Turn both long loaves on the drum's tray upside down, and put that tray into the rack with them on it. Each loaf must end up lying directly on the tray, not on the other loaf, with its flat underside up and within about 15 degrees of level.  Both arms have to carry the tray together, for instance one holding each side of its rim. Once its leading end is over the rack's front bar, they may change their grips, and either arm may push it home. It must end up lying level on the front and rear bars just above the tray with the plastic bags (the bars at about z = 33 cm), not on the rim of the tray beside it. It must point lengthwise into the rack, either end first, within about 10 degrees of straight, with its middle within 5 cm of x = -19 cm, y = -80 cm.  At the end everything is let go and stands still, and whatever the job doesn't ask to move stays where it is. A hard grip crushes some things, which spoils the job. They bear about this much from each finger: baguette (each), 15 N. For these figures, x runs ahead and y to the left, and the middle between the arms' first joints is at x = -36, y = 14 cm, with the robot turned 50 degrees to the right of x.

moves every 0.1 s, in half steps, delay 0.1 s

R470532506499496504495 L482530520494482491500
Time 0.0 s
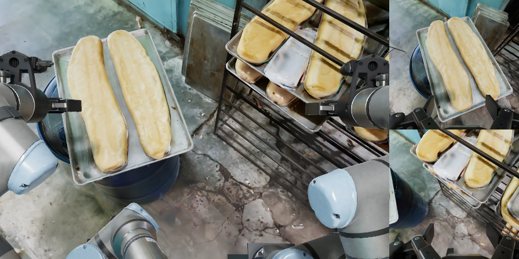C566 R584656332502589546600499497088 L416657335501588547600500498088

R437562511497492508495 L466562537489464483500
R407592518498488511491 L449590555483444475500
R388610522497484512491 L439610567478432468500
R376620524496482514490 L433620573475422465500
R372626523496482514491 L430624576475416462500
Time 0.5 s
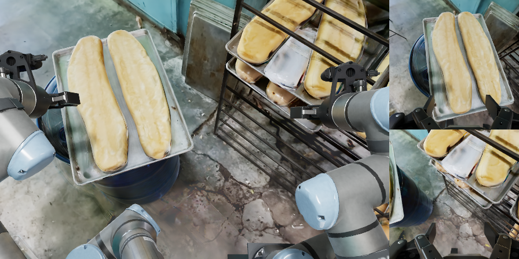C566 R575665334497589546600503501081 L411666341500591542598491519088

R369628524495482516489 L429628578473412461500
R368630523495482516490 L429628578473408458500
R368630523495482516489 L431628579471406457500
R368630523495482516490 L431626579471404457500
R368632523496480514489 L431626579471404457500
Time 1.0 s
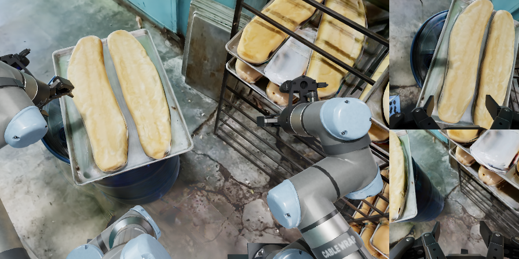C566 R555684338486589543599511510069 L400685352504596529575478562088

R368632523496480514490 L431626579469404456500
R369632521496480514489 L428626580469404456500
R369630521495482516491 L428626580471404457500
R369630521495482516489 L427626581471406457500
R369630521495482516491 L427626581473406458500
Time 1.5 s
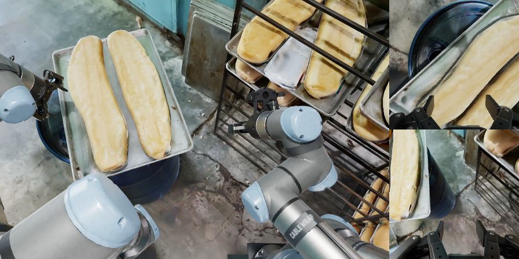C566 R536704342475589539596519520057 L390704364515597518530478593088

R369630521495482516490 L427626581473410458500
R370630522496482514490 L427626581474412459500
R370630522496482514489 L427626581475416462500
R370630522496482514491 L427626581475418462500
R402600514495486511494 L445596562480438472500
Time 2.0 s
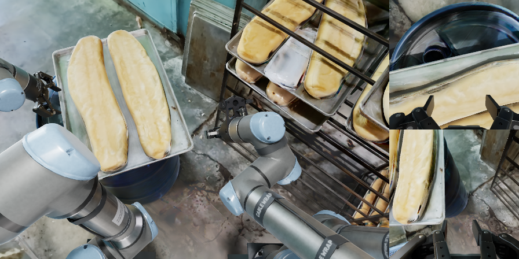C566 R516723346465587534592527528046 L380723376528595515481491598088

R432570508497490508495 L462564542486458481500
R462540504497494505500 L476536525492476490500
R480520501 L488518514496488495500
R490510501 L493508507
R494504501 L495504504
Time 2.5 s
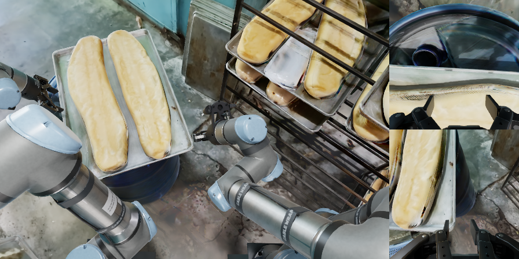C566 R506733347459586530589531532040 L374733382534593515460501591088

L496500502
hold
hold
hold
hold
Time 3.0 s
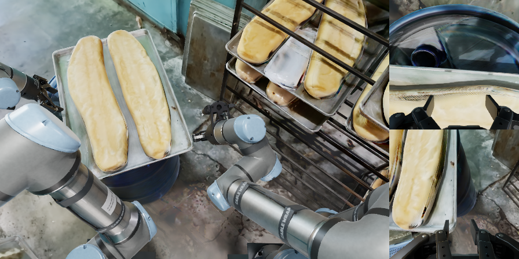C566 R505734347459586530589531533040 L373733382534593515459501591088

hold
R493514503 L508520503
R486528507 L516542505502502501500
R476544511501502498494 L522560507
R470556513501502498494 L526574508499502502500
R467560514500502500491 L526574508
R464562515500502500491 L526574508
R464564515500502500493 L523570505498502503500
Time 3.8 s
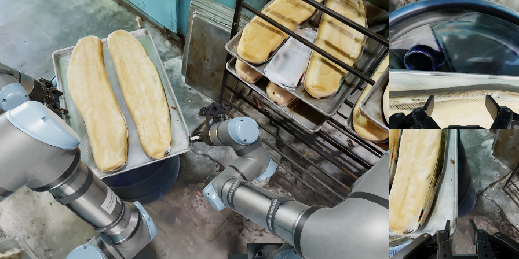C566 R502740349460586530590531532035 L376740384534593515460500592088

R464564515500502500494 L519568503
R472550510500500500468 L517560504
R481534507500500500469 L515552503498500503500
R488520504500500500471 L521540504
R494510501500500500472 L526528505
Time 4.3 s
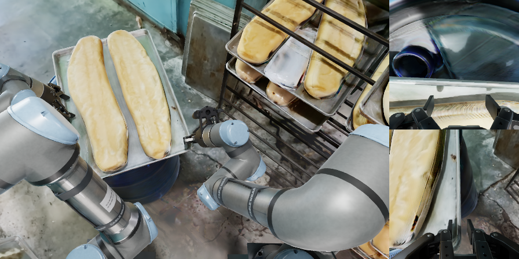C566 R497748350460586530590531532022 L378749384532594514460499592088

R497506501500500500484 L535520509
R497504501500500500492 L541512510
R498504499500500500492 L551510514
R498504499500500500492 L557506516
L557506516
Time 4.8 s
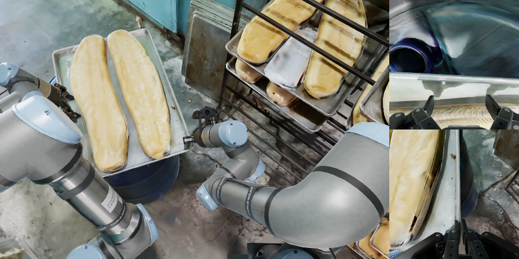C566 R497748351460586531590531532008 L383752386531594514460499592088

L556504517
R500504500 L549502516
R501504498 L543502514
R501504498 L538502511
R501504498 L532502509
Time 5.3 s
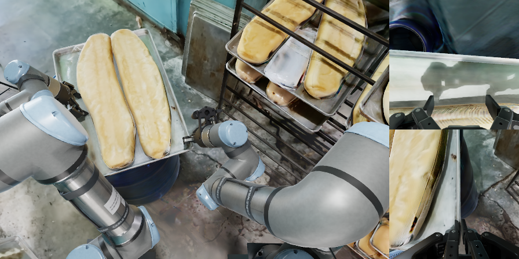C566 R497748351459586531590531532008 L390752388531594514460500592088

R501504498 L524502507
R501504498 L518502502
R501504498 L513502502
L510502499
R501504498 L507502500
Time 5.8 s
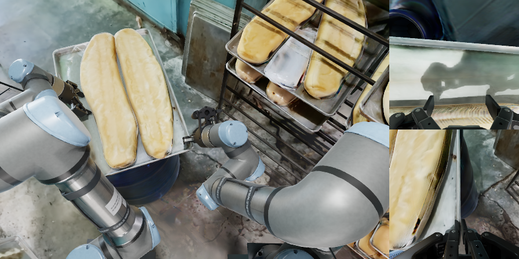C566 R497748351459586531590531532008 L392752389531594514460500592088

R501504498 L507500500
R501504498 L506500499
R501504498 L506500499
R501504498 L504500501501502496500
R501504498 L502498501503504492500
R501504498 L503492502503504488500
L505488503505504484500
R501504498 L507478504505504484500
R501504498 L508468506505504484500
R501504498 L511456505505504484500
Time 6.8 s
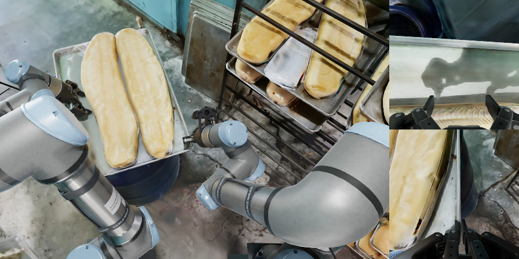C566 R497748351459586531590531532008 L393751390537592515462500592088

R501504498 L513444506505506484500
R501504498 L513436506508506484500
L514430507510508485500
L513434509520514494500
L512440510532520502500
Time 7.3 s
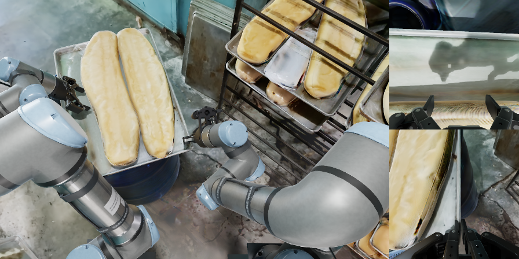C566 R497748351459586531590531532008 L395743390545588517465500594088

L513450516548520510500
L515460517563518517500
L519468522567504522500
L522472524567490525500
R501504498 L526470522562482515500
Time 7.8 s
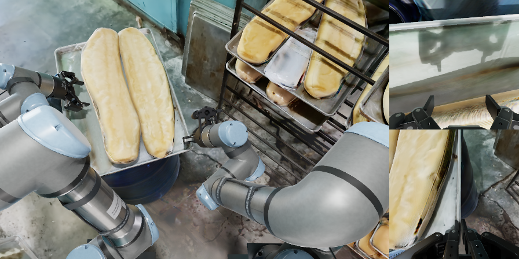C566 R497748351459586531590531532008 L397736393542584535473474593088

R501504498 L528468519557478504500
R501504498 L529462514552482494500
R501504498 L528458512548486489500
R501504498 L531448511544496498500
L534440513542502509500
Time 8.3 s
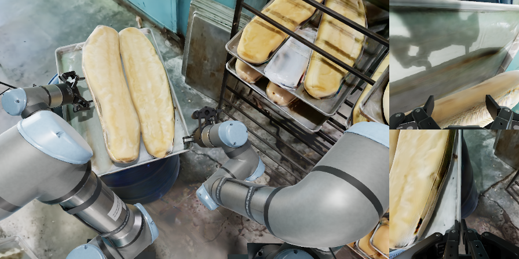C566 R497748351459586531590531532008 L400731396535570562466448578088

L538438515538508523500
L541434518535510535500
L544436520530518539500
L546440521523524541500
L548448522515534539500
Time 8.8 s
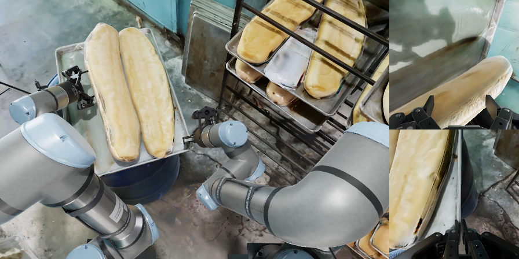C566 R497748351459586531590531532008 L406722399530561573476430568088

L549456523509542537500
L551462524506550535500
L551470524502556533500
L551476524501564532500
L551482524497568529500
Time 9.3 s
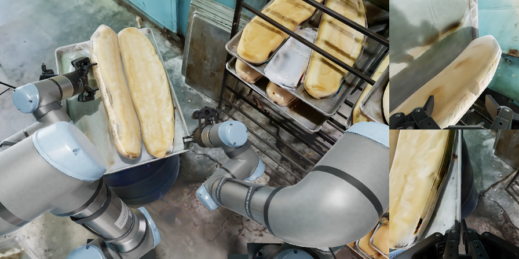C566 R497748351459586531590531532008 L413716402535563569505425566088

L551488521496572528500
L549490520493576529500
L547498519488578533500
L545502515485578538500
L543508514479576543500
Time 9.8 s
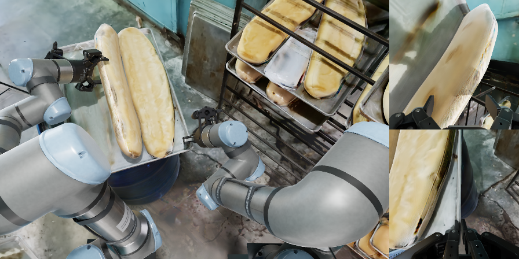C566 R497748351459586531590531532008 L420714406547572552541431559088

L542512513474572550500
L539518514467566557500
L536524514463560564500
L533528515460550572500
L531530515459544581500
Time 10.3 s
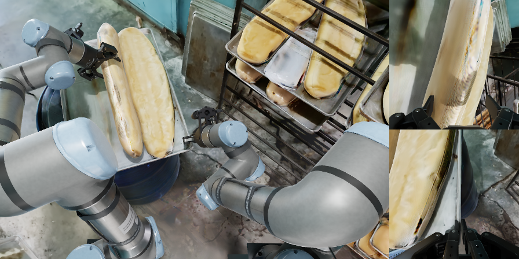C566 R497748351459586531590531532008 L427716408536591521579458545088

L532524524460534582500
L535518530463526581500
L541510539468516574500
L546504547472510568500
L549500549477506557500
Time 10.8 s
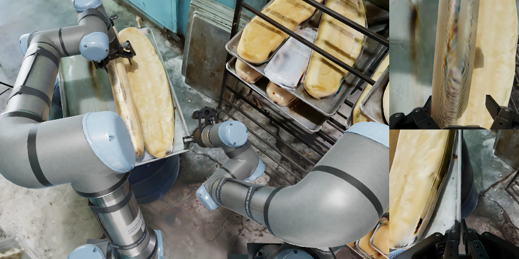C566 R497748351459586531590531532008 L432720412498600499593502536088

L551496550482504548500
L550502547485502541500
L551506546489500536500
L547516538490500529500
L543522533491500525500
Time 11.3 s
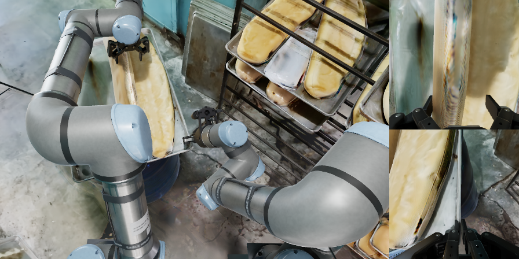C566 R497748351459586531590531532008 L438719419477597491591525534088

L534528525493500517500
L527532518495500511500
L519534510497500508500
L513536506
L506536502
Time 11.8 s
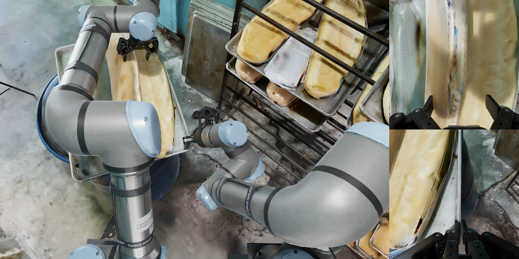C566 R497748351459586531590531532008 L443723422469594488588534533088

L501536498
L501530496
L499524494
L501516496
L499512497
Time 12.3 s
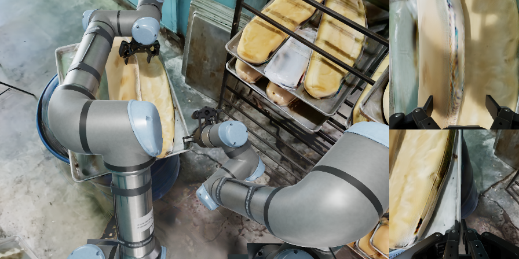C566 R497748351459586531590531532008 L443727422468594488588534533088

L501508498
L500506500
L500506500
L500504500
hold
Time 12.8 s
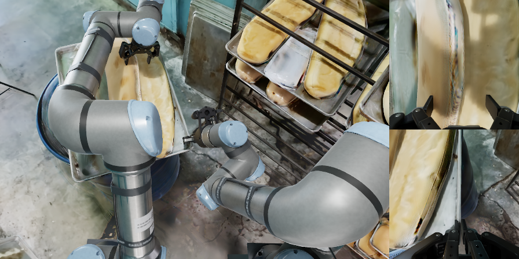C566 R497748351459586531590531532008 L443728422468594488588535533088

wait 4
L503482502501508498500
L505464503502514497500
L510454507502528494500
L513446509503536492500
L523456513502554489500
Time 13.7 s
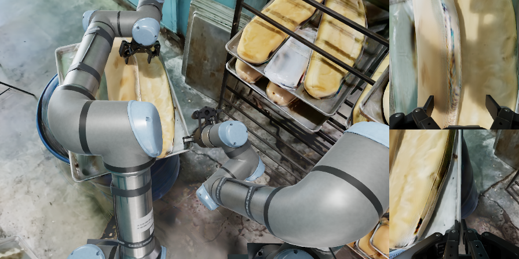C566 R497748351459586531590531532008 L444726422468594489590534528088

L532466516502568487500
L546474518501588484500
L556480517499604483500
L554486512498614482500
L552490505498618482500
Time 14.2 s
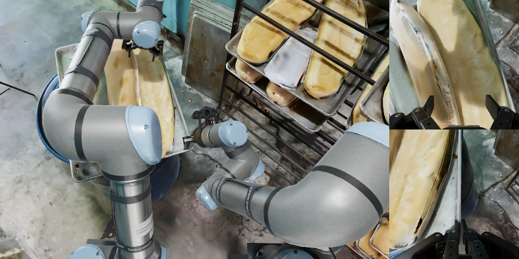C566 R497748351459586531590531532008 L449722424474596500596526492088

L542502494493622481500
L534514484490624482500
L522530478485622483500
L515542474482620483500
L505546474481606485500
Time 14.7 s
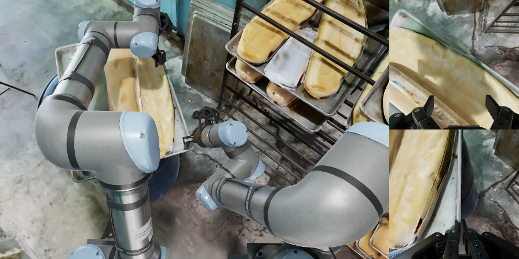C566 R497748351459586531590531532008 L456724423487599508574515435088

L497548476483594486500
L483546479483578486500
L473548480484566487500
L462542477488548490500
L452532475491532492500
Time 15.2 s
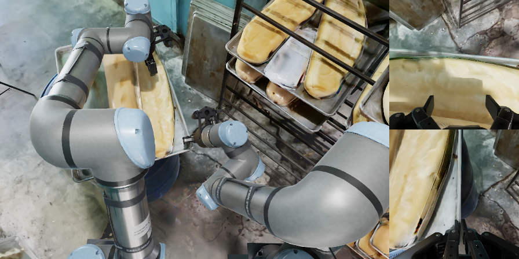C566 R497748351459586531590531532008 L455731420497600503537504407088

L439524472495518497500
L430516468497508498500
L422508465
L418506465
L416508464500502500500
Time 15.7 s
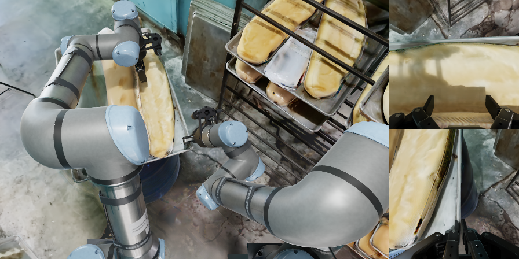C566 R497748351459586531590531532008 L447735415500600499527499404088

R501504498 L417508462
R501504498 L419510463502504501500
R501504498 L419512463
R501504498 L418514465501506503500
R501504498 L417518467501508503500
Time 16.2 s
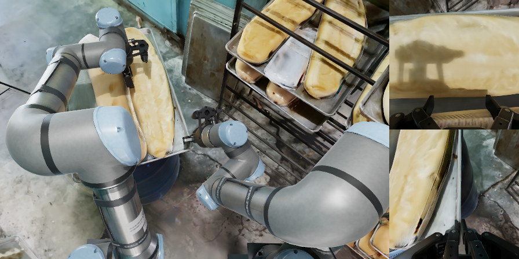C566 R497748351459586531590531532008 L435737410500600499525499403088

R501504498 L417520469499508504500
R501504498 L419524470499508504500
R501504498 L424526474500506507500
R501504498 L427530476499506509500
R501504498 L447532482499504509500
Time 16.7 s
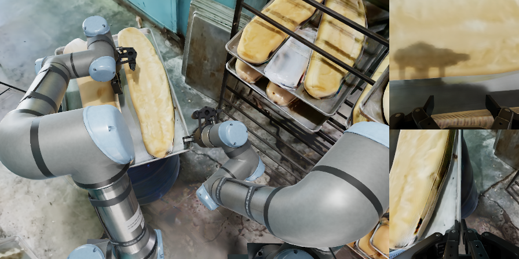C566 R497748351459586531590531532008 L424741405498600499521499402088

R501504498 L464532489500504507500
R501504498 L489530498
R501504498 L511530505
R501504498 L519512508
R501504498 L523494508
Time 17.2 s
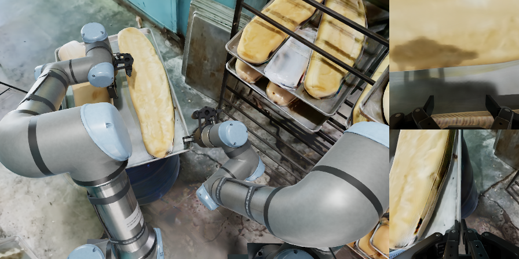C566 R497748351459586531590531532008 L420746404495600499520500402088

R501504498 L519448508500498500500
R501504498 L513406509
R501504498 L513390509500496500500
R501504498 L516386508
R501504498 L558408517502492501500
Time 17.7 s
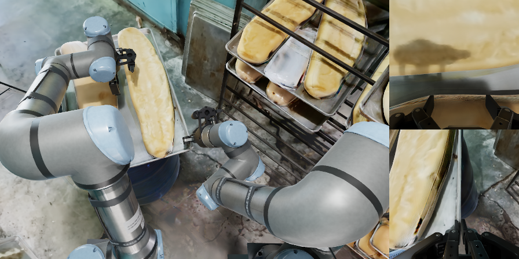C566 R497748351459586531590531532008 L423739405495600498520499402088

R501504498 L598430526501492503500
R501504498 L643452537501490503500
R501504498 L677466545499488504500
R501504498 L687484547499488504500
R501504498 L689494548499490504500
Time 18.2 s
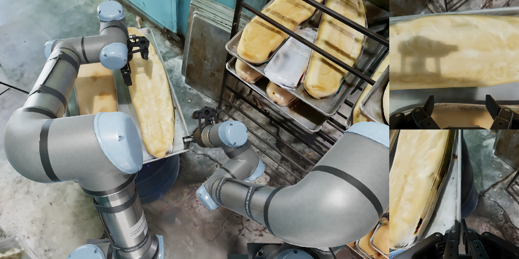C566 R497748351459586531590531532008 L439729409494600498525499403088

R501504498 L683508549499490504500
R501504498 L678520550499492504500
R501504498 L673534550498492506500
R501504498 L671544550500492507500
R501504498 L628536539499494504500
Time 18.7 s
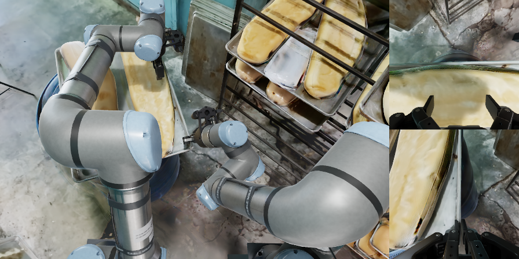C566 R497748351459586531590531532008 L466731416492600497529499404088

R501504498 L586526526
R501504498 L548514515
R501504498 L523504508
R501504498 L511500505
R501504498 L505498503
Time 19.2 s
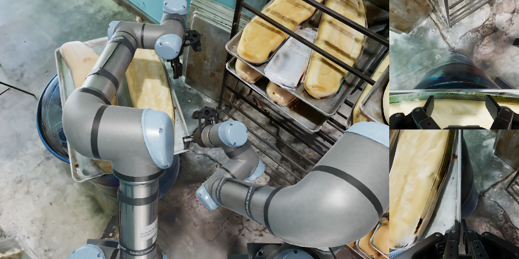C566 R497748351459586531590531532008 L479735420490599496531499405088

R501504498
R501504498
R501504498
R501504498
R501504498
R501504498 L497524498
R501504498 L497550498
R501504498 L497568498500502500500
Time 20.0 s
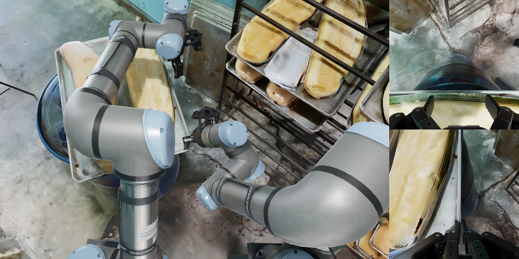C566 R497748351459586531590531532008 L480735420490599496531500405088

R501504498 L495578497
R501504498 L491566496
R501504498 L487548494
R501504498 L469530489
R501504498 L452518482499502502500
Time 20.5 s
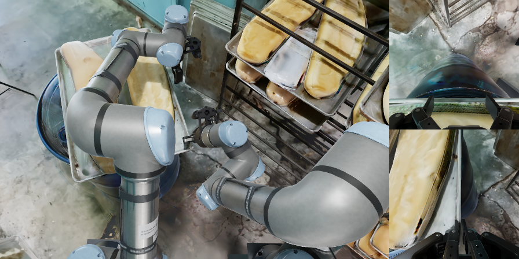C566 R497748351459586531590531532008 L479744420490599497531500405088

R501504498 L432508476
R501504498 L417500474499500504500
R501504498 L412496473
R501504498 L411498472498500506500
R501504498 L435498479497500508500
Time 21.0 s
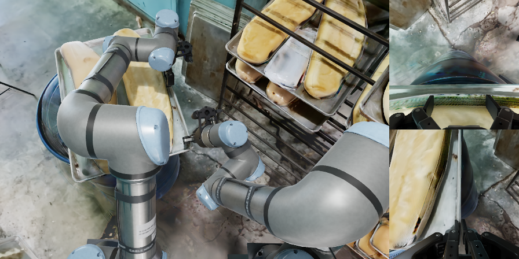C566 R497748351459586531590531532008 L470746417489599496530500405088

R501504498 L457500486496500509500
R501504498 L489504495493500517500
R501504498 L515508503492500523500
R501504498 L520520506491500528500
R501504498 L521530504492500531500
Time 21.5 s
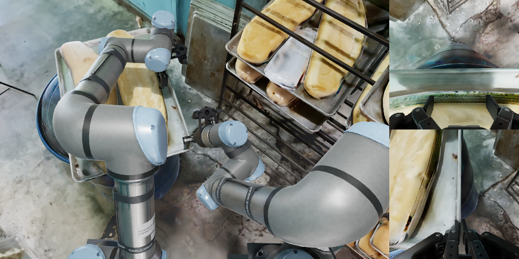C566 R497748351459586531590531532008 L464746415482598494530500405088

R501504498 L511538502491500528500
R501504498 L504542501493500524500
R501504498 L492534497495500518500
R501504498 L483526493497500512500
R501504498 L472518491498500506500
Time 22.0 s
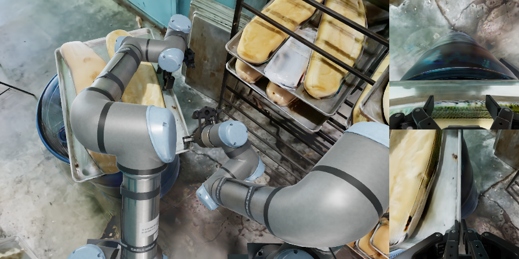C566 R497748351459586531590531532008 L465751415468594490530500405088

R501504498 L463512487
R501504498 L457510486
R501504498 L452504485
R501504498 L452500485
R501504498 L452500485
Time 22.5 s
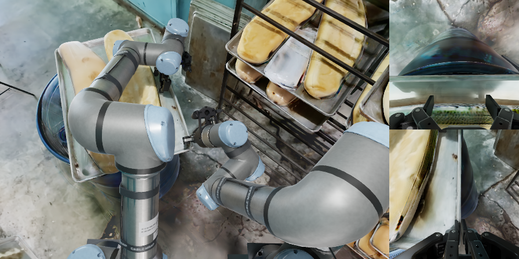C566 R497748351459586531590531532008 L461753414467594490530500405088

R501504498 L455498485
R501504498 L458498487
R501504498 L462498489
R501504498 L468498491
R501504498 L476498493
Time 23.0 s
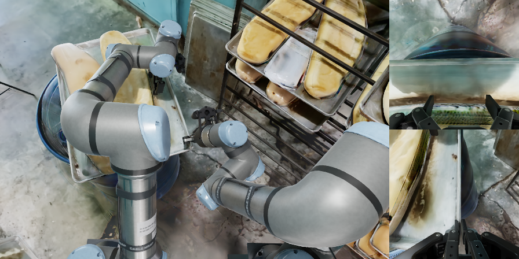C566 R497748351459586531590531532008 L455753412468594490530500405088

R501504498 L482498495
R501504498 L487498498
R501504498 L491498499
R502504497 L493498500
R502504497 L493498500
